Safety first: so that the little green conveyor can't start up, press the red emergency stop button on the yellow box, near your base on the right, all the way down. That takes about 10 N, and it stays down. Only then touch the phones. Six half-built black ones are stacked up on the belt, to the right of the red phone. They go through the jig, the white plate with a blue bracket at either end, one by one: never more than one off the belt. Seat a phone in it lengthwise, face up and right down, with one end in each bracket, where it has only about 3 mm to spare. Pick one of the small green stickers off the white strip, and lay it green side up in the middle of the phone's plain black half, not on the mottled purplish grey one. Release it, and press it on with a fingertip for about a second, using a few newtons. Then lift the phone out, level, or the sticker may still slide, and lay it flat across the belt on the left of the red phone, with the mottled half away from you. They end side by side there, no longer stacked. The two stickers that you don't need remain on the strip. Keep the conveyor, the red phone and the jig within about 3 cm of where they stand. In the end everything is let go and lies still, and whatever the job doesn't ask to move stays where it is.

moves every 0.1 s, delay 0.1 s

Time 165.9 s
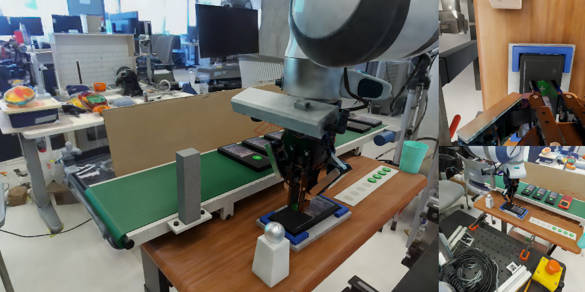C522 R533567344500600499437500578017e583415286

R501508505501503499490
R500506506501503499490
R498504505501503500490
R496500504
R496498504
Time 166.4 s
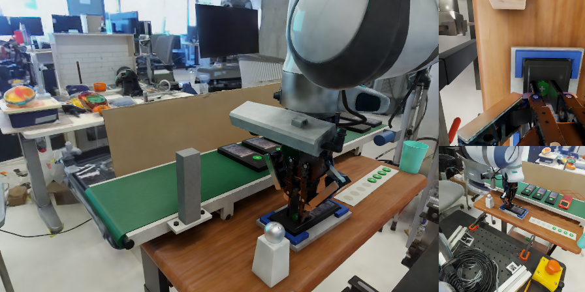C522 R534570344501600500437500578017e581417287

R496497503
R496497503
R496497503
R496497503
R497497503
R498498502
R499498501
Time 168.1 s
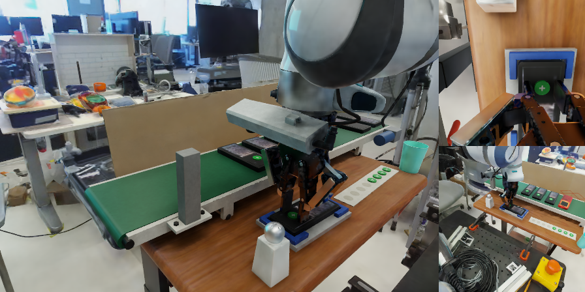C522 R533570345500600500440500580030e581417287

R501488499
R501487500
R502489500500499500471
R503492500500499500471
R504496500500499499474
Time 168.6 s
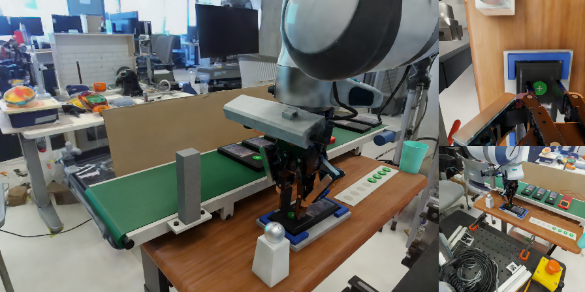C522 R532568345500600500440500580016e581416287

R504500500500499499485
R504500500500499499494
R504502500
R504504500
R504506499
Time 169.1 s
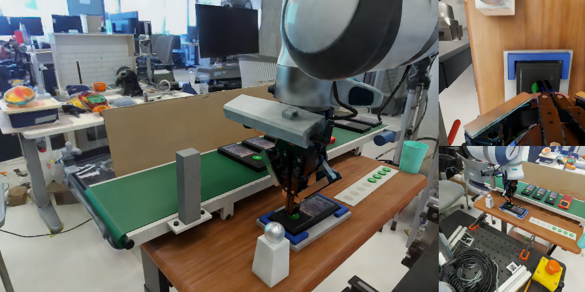C522 R532569345500600500439500580001e581417287

R504507498
R503505499
R502504499
R501503499
R501503499
R501503499
R501503499
R501503499
R501503499
R501503499
R501503499
R501502499
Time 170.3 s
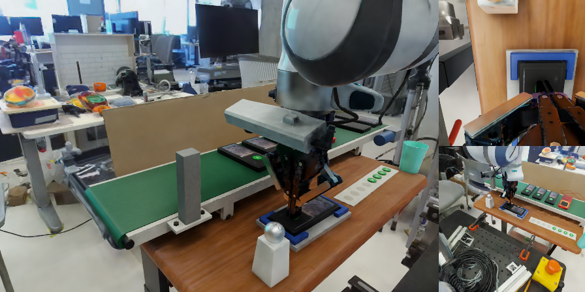C522 R533570345501600500439501580001e581417287

R502502499
R502502499
R502502499
R501502499
R501502499
R501502499
R501502499
R501503499
R501502499
R501487499
R502471499
R502463499
R502457498
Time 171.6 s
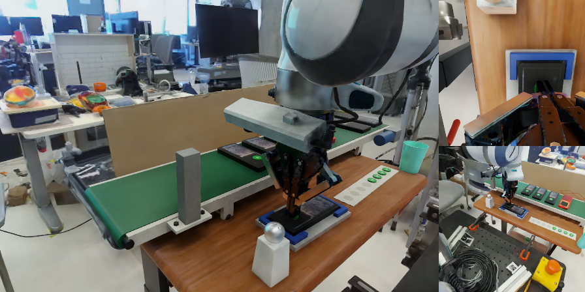C522 R532568345501600501438499579001e582416286

R505462498
R508471499
R517481504499503499540
R524489509499503499540
R526496510499502499540
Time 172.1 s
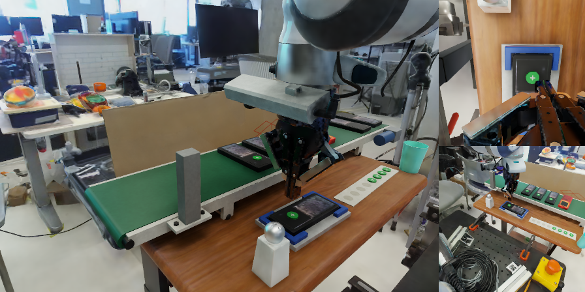C522 R533562347500600501439499579013e585413285

R524500510499501499540
R517504508499500500540
R509508505499500500540
R504512503500500501535
R500514501500499501526
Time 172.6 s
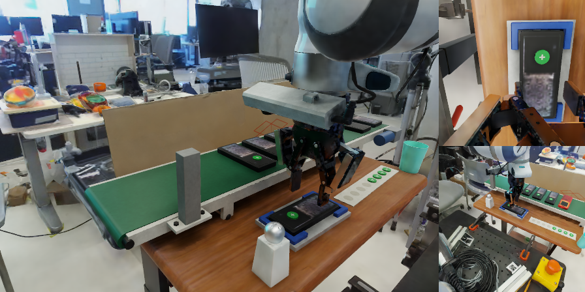C522 R539566350502600501440501580060e585415287

R498514501500499501517
R498513502499500501507
R498510503
R497507505
R495503506
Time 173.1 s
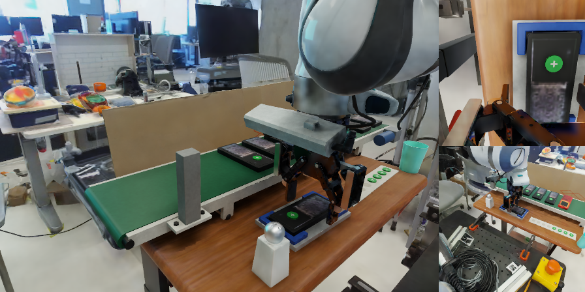C522 R540573348502600500440501580076e581418289

R494500507
R494497507
R494495506
R495494506
R495494506
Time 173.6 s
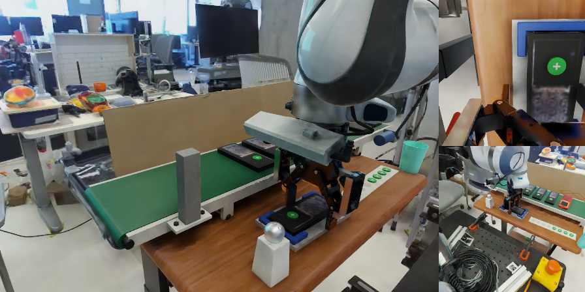C522 R540574349502600500440501580076e580419290

R496494505
R498495502
R499497499
R500498497
R500498497
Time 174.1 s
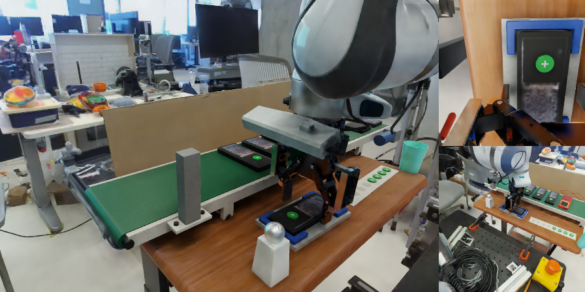C522 R539573351501600501440500580076e580419291

R501498497
R501498498
R501498499
R501498499
R501498500
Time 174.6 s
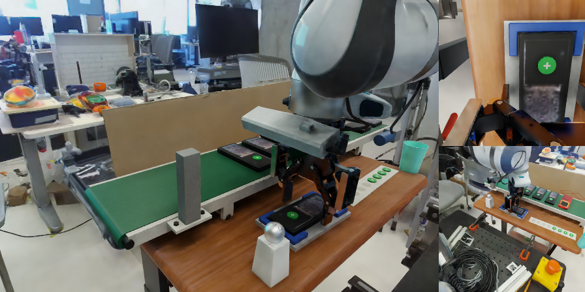C522 R539573350501600500439501580076e580419291

hold
hold
hold
hold
hold
R501501499500500500460
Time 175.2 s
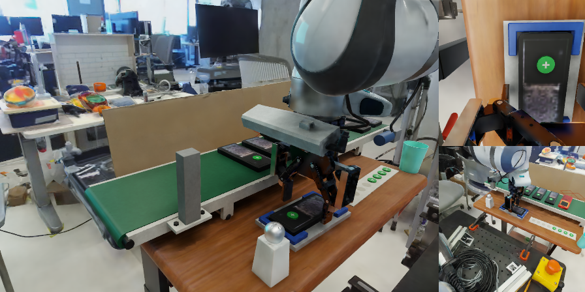C522 R539573350501600500440501580076e581419291

R501501499500500500460
R501501499500500500463
R501501499500500500473
R501501499500500500483
R501501499500500500483
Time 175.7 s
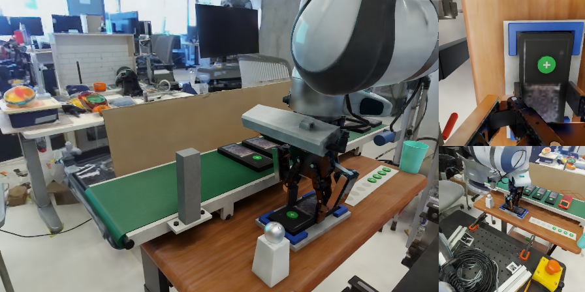C522 R539573350501600500440501580053e582418290

R501501499500500500483
hold
R502494496
R502486493
R502473494
R501461495
R497450500501488500490
R493444504501477500490
R486453510501469500490
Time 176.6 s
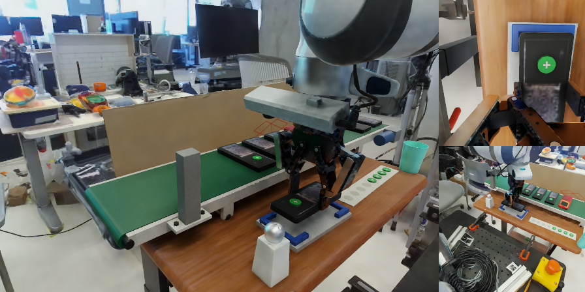C522 R538562349500600499432501574053e586414287

R481464517502465499490
R475480525502463499490
R469491531502462498490
R465499534501461498490
R462504537501461498490
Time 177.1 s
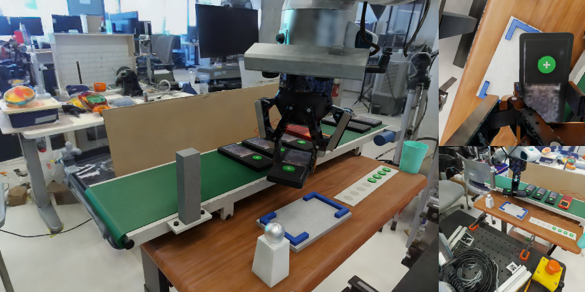C522 R530551354498600499407498536053e590411286

R460507539502460497490
R459509540502460497490
R458509540502461497490
R458508539501461498490
R456508534501461498490
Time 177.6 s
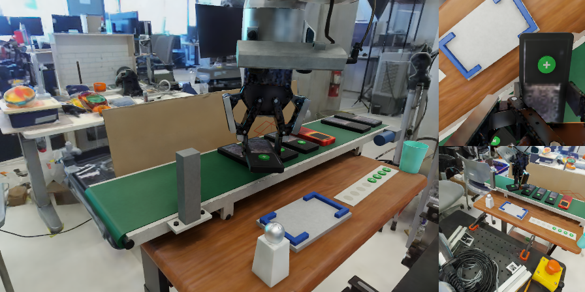C522 R518551363498600499401498486053e585418293

R455508530502461498490
R454511521502461498490
R453514514502461498490
R465520511502473498490
R478524511502484498490
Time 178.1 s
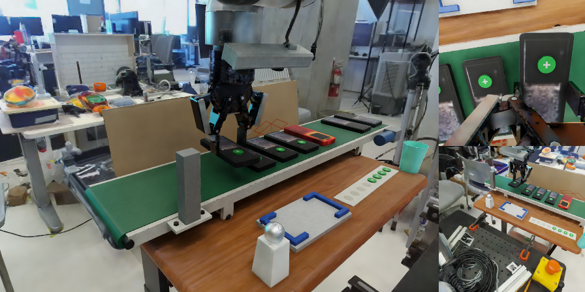C522 R504553367498600499418498442053e580425299

R489524513502492498490
R494522514502496499490
R494518514502498499490
R493515514
R493513513503499500490
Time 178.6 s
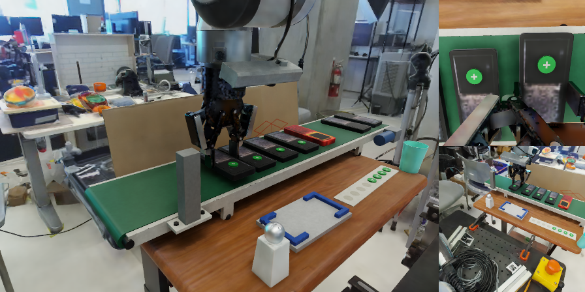C522 R504559368500600497421498438053e577429302

R493512513503499500490
R492510512503499500490
R491508512503499501490
R490506511503499501490
R490506511503499501490
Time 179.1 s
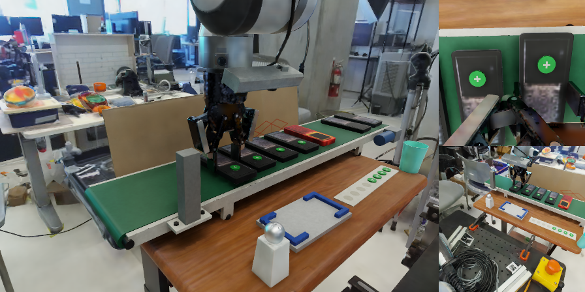C522 R505561369500600497422498438053e577430303

R490506510503499500490
R490506510504499500490
R491506509503499500490
R493505506
R496503503
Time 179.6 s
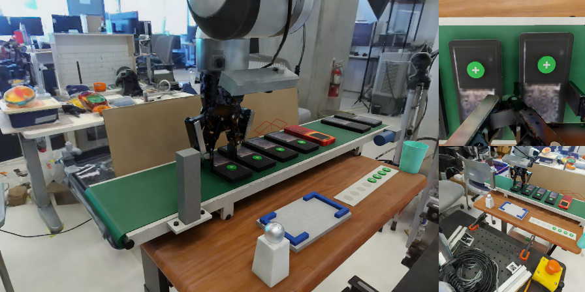C522 R503562371500600499423499436053e576431303

R498501502
hold
hold
hold
R501501498
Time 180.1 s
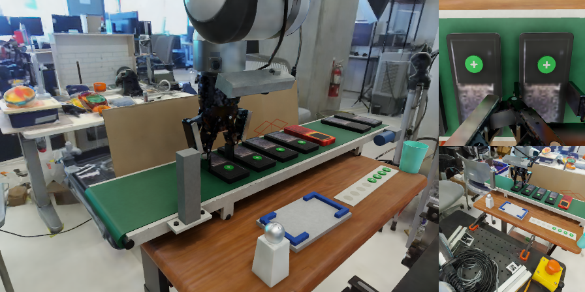C522 R502562372500600500422500437053e576432304

R501501498
R501501498
R501501498
R501501498
R501501498
R501500498500500500514
R501500498500500500511
R501500498500500500511
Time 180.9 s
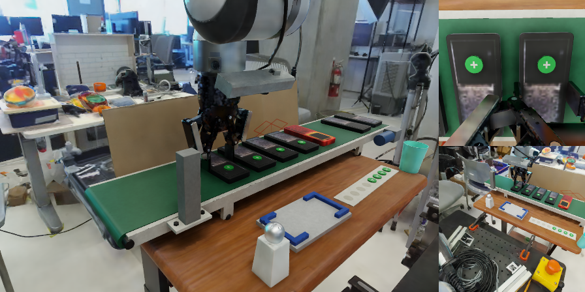C522 R502562371500600500422500437061e576432304

hold
R501480500
R501463501
R517458513
R535459524
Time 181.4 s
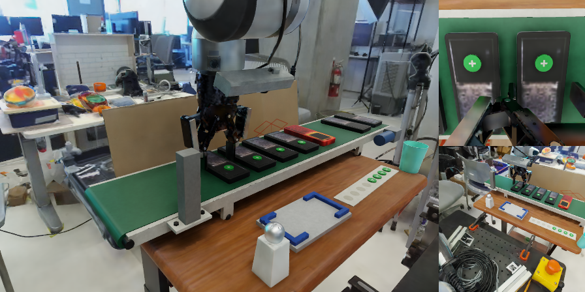C522 R501558372499600501422500437064e577431304

R555470536
R569482542498498498500
R574490544498497499500
R573494542498496499500
R569494540498496499500
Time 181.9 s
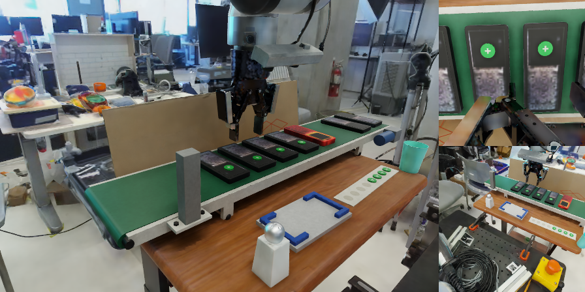C522 R522553390500600502421501439064e585427307

R565493539498496500500
R563492539498496500500
R562492540498496501500
R561492543498496501500
R560492545498496501500
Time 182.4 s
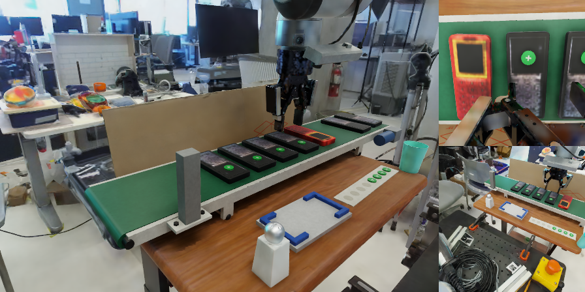C522 R547552406501600502421502438064e593428314

R558494547497496501500
R557496548497497502500
R556498550497497502500
R556499551498497502500
R556500552498496502500
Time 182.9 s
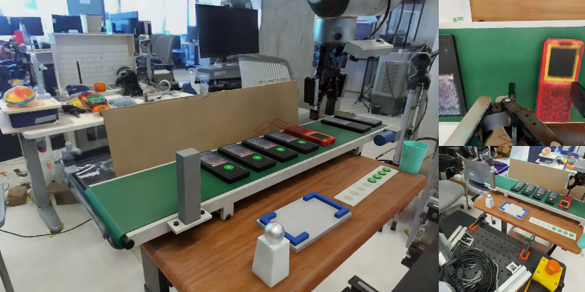C522 R571551423501600502422502438064e602432321

R555500553498496502500
R551508550498496502500
R547516548498496502500
R529522534498496502500
R513525522498496502500
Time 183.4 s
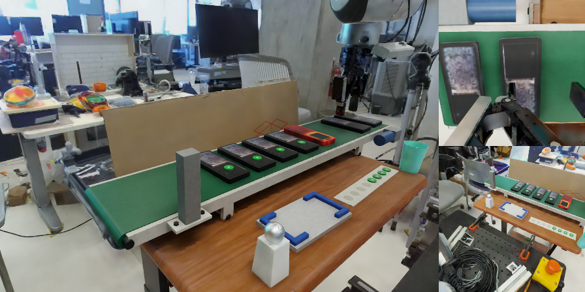C522 R592555439501600502422502437064e608441329

R500521512498496502500
R494516508498497502500
R494509507499497502500
R495505506499497502500
R496501506500497502500
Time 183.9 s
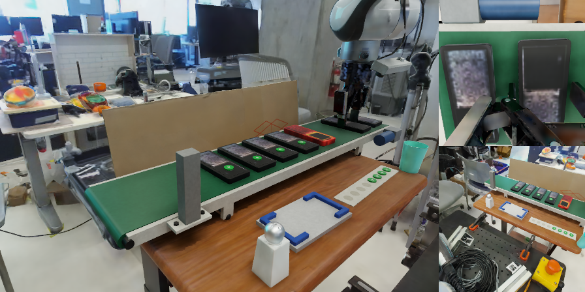C522 R593563441502600500423502437064e609448333

R497498506500497502500
R497497506500497502500
R498496506500498502500
R498497505500498502500
R498497505500498502500
R499497504500498502500
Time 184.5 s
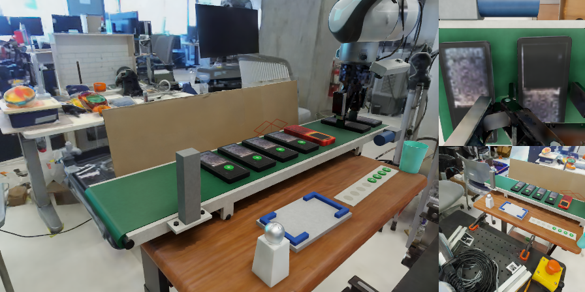C522 R592563441501600501423501436064e609449333

R500498503
R502499501
R502500499
hold
hold
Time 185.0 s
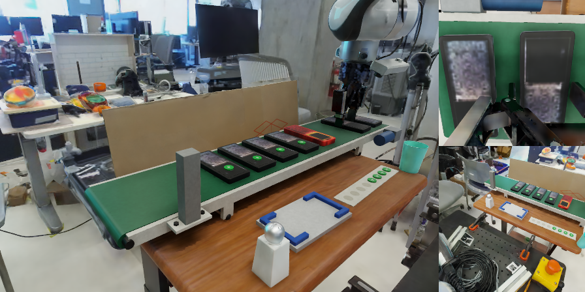C522 R592562442500600501424500435064e609449333

hold
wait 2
R500500500500500500472
R500500500500499500472
R500500500500499500475
R500500500500499500483
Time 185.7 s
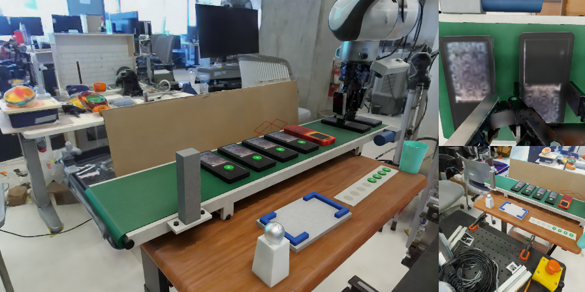C522 R592562442500600500424500435053e609449333

R500500500500500500483
R500500500500500500483
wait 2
R500486500
R500471500
R493460493500512500490
R486452485500524500490
R470462468499530500490
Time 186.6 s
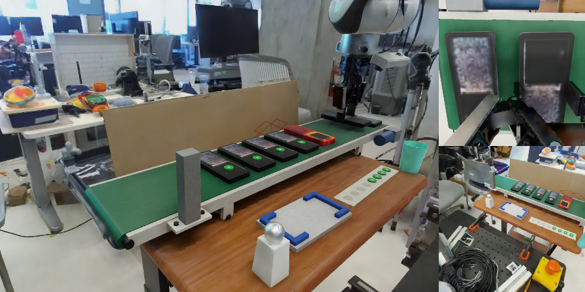C522 R591555443499600501420500440053e607446331

R457476452499530499490
R449489440499528499490
R448496435499527499490
R451498435500527499490
R454497435501527499490
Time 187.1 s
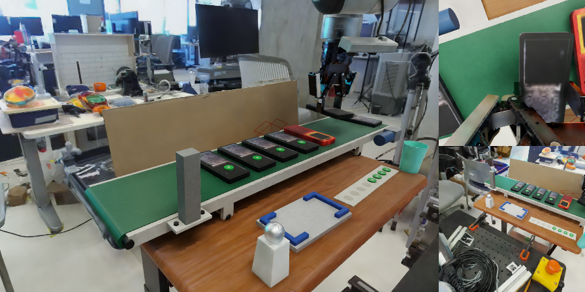C522 R570550428500600499405499469053e599436323

R456495436502527499490
R455494437502527500490
R455494437502526500490
R455494438502526500490
R456495438502526500490
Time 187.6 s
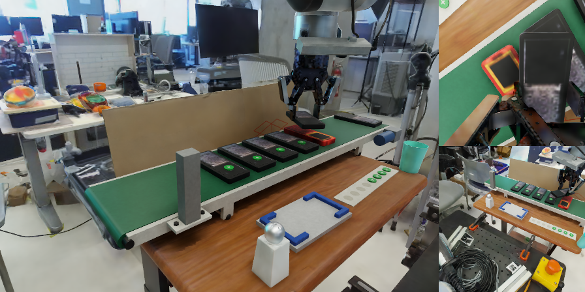C522 R549550409501600499400501498053e591429313

R455495439502527500490
R459495437502528500490
R462496435502528501490
R476496429501529501490
R489496423501530501490
